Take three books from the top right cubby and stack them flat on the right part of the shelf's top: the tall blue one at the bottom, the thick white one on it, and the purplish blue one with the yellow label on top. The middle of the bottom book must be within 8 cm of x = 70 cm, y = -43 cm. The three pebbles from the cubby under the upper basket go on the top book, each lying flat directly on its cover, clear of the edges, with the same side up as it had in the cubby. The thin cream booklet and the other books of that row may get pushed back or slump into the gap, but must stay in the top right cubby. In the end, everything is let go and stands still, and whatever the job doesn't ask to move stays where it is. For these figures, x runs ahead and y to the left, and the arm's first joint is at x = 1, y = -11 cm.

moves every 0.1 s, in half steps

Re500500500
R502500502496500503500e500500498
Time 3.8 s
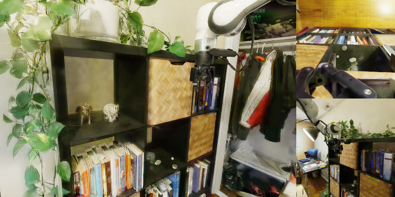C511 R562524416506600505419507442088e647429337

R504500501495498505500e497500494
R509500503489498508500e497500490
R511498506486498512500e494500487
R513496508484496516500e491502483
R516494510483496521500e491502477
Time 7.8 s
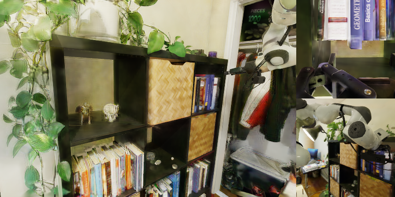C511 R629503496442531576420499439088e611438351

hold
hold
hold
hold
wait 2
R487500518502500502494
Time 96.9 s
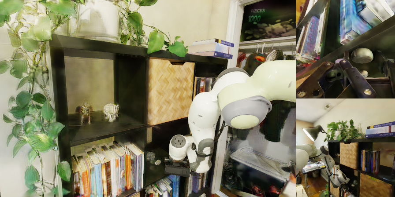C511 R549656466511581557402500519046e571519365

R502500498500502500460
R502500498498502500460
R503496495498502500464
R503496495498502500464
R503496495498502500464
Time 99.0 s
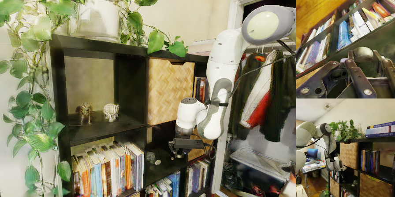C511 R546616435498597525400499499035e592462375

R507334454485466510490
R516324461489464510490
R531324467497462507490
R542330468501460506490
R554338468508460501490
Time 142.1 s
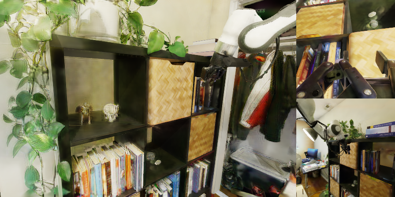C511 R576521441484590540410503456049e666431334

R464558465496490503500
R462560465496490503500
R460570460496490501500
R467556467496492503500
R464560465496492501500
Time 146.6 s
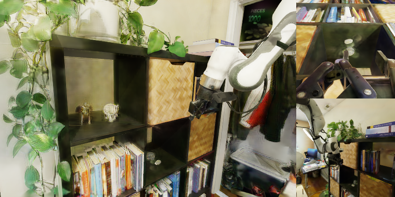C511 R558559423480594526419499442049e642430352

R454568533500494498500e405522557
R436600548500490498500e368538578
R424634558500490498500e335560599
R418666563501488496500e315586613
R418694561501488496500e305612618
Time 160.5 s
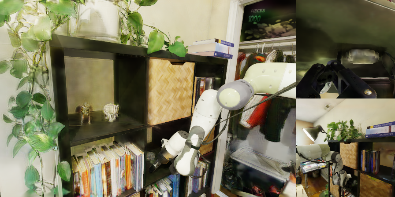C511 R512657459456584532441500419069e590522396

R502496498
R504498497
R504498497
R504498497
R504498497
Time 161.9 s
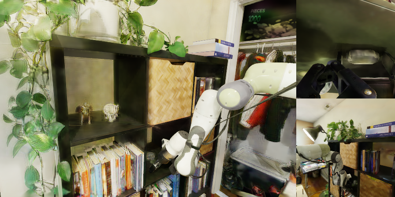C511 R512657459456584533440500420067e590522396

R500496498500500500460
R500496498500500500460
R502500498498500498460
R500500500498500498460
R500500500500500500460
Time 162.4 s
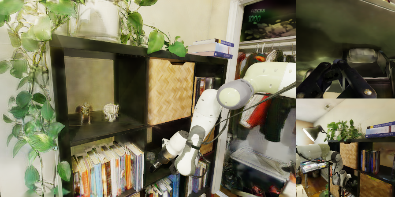C511 R512656459456584532440500420054e589521397

R502476500
R504452497
R525440480
R547438465
R556452455498502498490
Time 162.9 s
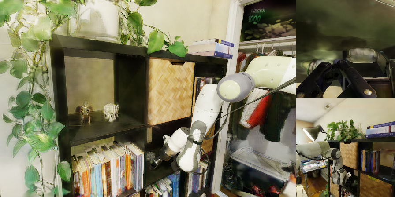C511 R514649457455583533440500420054e589513396

R564460442495504495490
R565460432493506493490
R561460432493508491490
R558456427492510489490
R555452423490512487490
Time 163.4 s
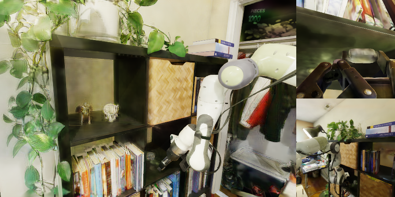C511 R525644446460587530438499422054e587500393

R550454428490512487490
R550452426490512485490
R552454426490514485490
R550458430489512483490
R550448426487514484490
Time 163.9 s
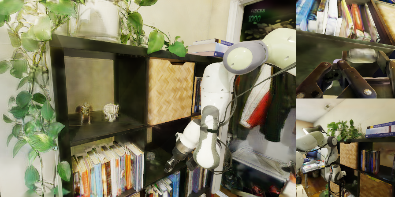C511 R533637432468591527433498426054e585486386

R548436426485514484490
R536406442484514488490
R524378456485514492490
R509352476486512498490
R500336486484512502490
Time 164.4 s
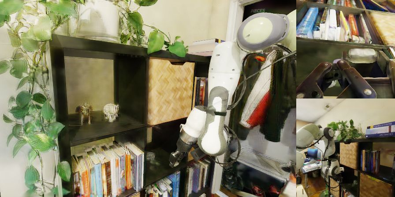C511 R538620424474594522427496432054e591467379

R503328491486510504490
R510326497488508504490
R524328496492506501490
R531330493494504501490
R545336491500504498490
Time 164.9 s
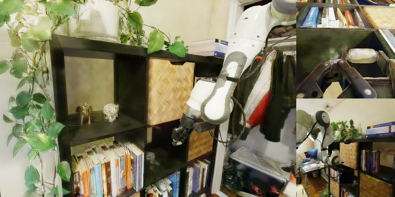C511 R541591424473595519422490438054e612445372

R555340492503504495490
R572348491507504493490
R581352490509506491490
R577370490509506491490
R570386492509506493490
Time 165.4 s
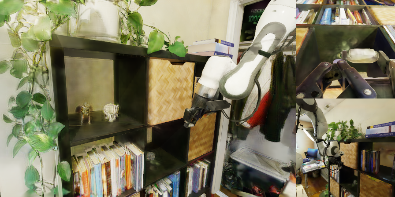C511 R555567423479595523420497441054e633431356

R542422496507502495490
R518452499
R503474506
R494486511
R490490516
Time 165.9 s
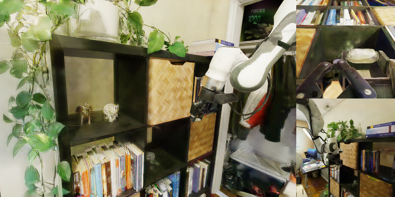C511 R560560421480595525419499441054e643429349

R489488518
R489488518
R488488516
R490492514
R493498507
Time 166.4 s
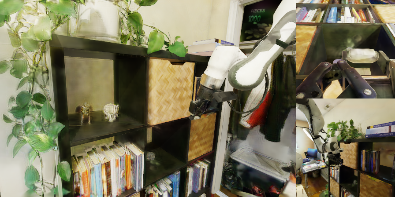C511 R559558423480595526419499441054e643429349

R496502503
R498506500
R500506500
R500506500
hold
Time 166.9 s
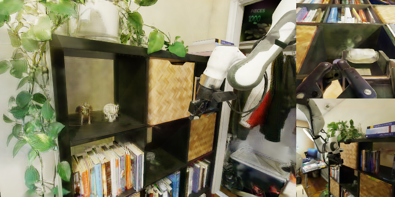C511 R559559423481595526419500441054e643429350

hold
hold
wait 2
R507474509502504502490
R517450518502506502490
R533412531505512503490
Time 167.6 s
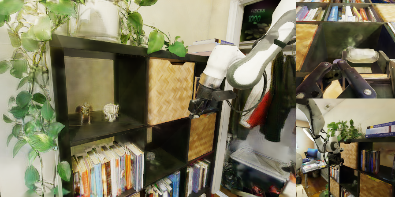C511 R559556425481594527419500442054e644429349

R548380539507516503490
R559358544507518503490
R565348541507518505490
R564348539505518505490
R564352537505518505490
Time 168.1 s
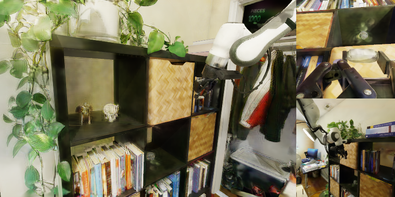C511 R568532436483592535413503451054e657429338

R562356535503518506490
R560360538503518506490
R558362538503518506490
R556362538503518506490
R555364540503518506490
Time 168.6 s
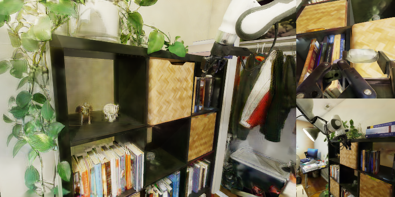C511 R579505446486590542408503462054e666431330

R553364541503516506490
R553364543501516506490
R551366543501516506490
R551366545501516506490
R549366545501516506490
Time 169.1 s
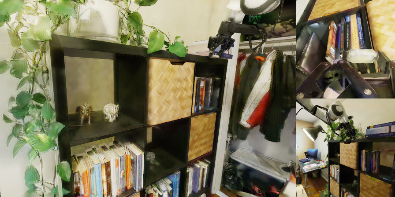C511 R589479455489587548404503473054e667432327

R547366546501516506490
R546368550501516506490
R543372556501516506490
R539376561501516504490
R532392576499514504490
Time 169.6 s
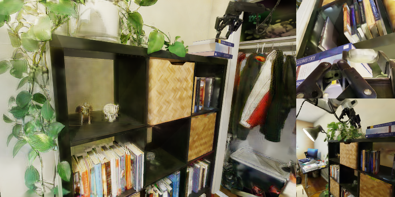C511 R600453464493584554401502484054e664431329

R525406587499512504490
R513436599497508505490
R504460607496506503490
R496476598496504501490
R488490599
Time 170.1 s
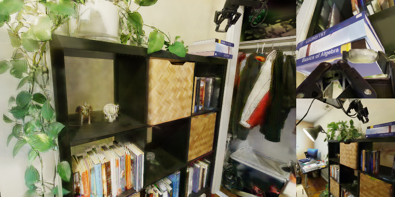C511 R604442480495583556401501489054e656429341

R486496599
R485500603
R488500581
R486500583
R485498579
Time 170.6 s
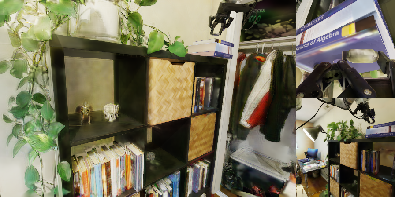C511 R603443495496583555401502490054e647429353

R487498577
R488498570
R490498552
R489508534
R491514522
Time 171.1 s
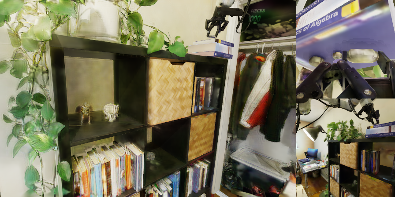C511 R602444505496584555401502490054e642431362

R492518513
R493518509
R493516509
R493518507499498506490
R493520505501498506490
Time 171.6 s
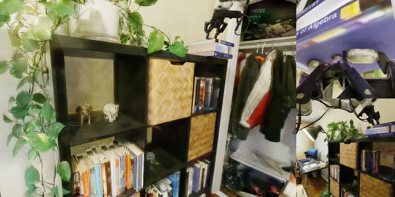C511 R602447506497584554400502490054e641432363

R495524505501498506490
R494520503501498506490
R494514501501498506490
R496508501501498506490
R494504501501498506490
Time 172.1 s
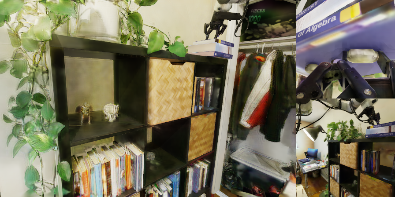C511 R602449507497584553400502490054e641432363

R494504501501498506490
R496504499
R495504497
R497502494
R497502492
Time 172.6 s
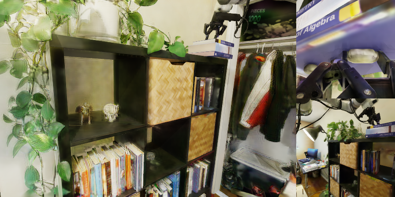C511 R601450508494584554401500490054e641432363

R497502492
R497502494
R499502496
hold
hold
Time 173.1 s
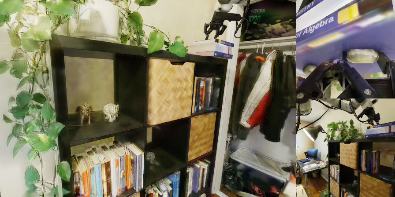C511 R601450507494584554401500489054e642432362

R500502500500500500514
R500502500500500500514
R500502500500500500514
R502500502500500500507
R502496502
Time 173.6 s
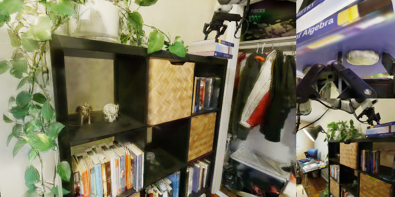C511 R601450507494584554401500489068e642431362

R502496502
R502476498
R501456496
R508434487502500500500
R517420477504498499500
R536414458508496499500
R554414441510492501500
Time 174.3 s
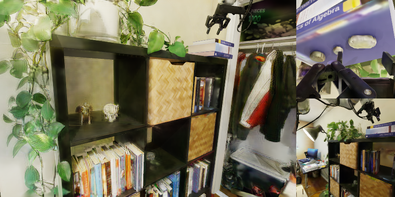C511 R603439504491581558401499487068e644431359

R568420429512490500500
R577428422514490500500
R570444427512492498500
R560456439512494498500
R537478462510496497500
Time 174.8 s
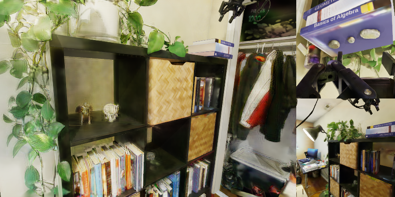C511 R616424491485576563402497481068e654429347

R520494483505498495500
R508502499503500493500
R501504508503502493500
R499500510503502493500
R501498510505502495500
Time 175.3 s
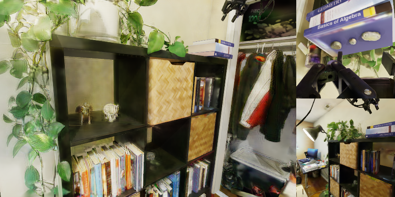C511 R617425490485576563402498480068e656429344

R501496508503502495500
R501496506
R501498504
R501498504
R503498504
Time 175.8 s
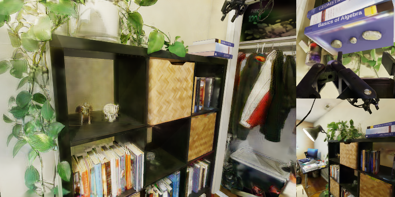C511 R616425490487576564402500479068e656429344

R503498504
R502496502
R500496502
R498496502
R498496502
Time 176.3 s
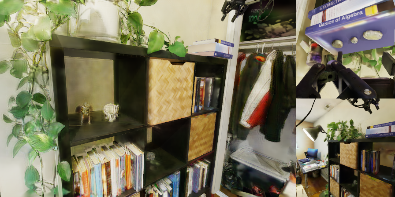C511 R617425490487576564402500480068e656429344

hold
hold
hold
hold
hold
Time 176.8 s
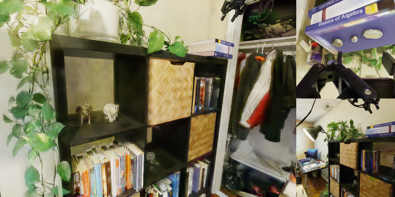C511 R617425491487575565402500481068e655429345

hold
hold
hold
hold
hold
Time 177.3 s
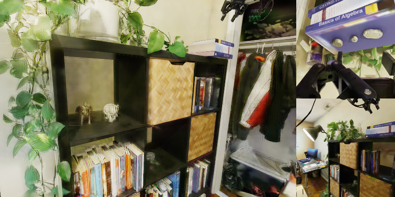C511 R617424491487575565402500481068e655429345

hold
hold
hold
hold
hold
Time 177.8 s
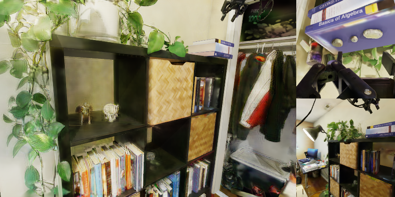C511 R617424491487575565402500481068e655429345

done
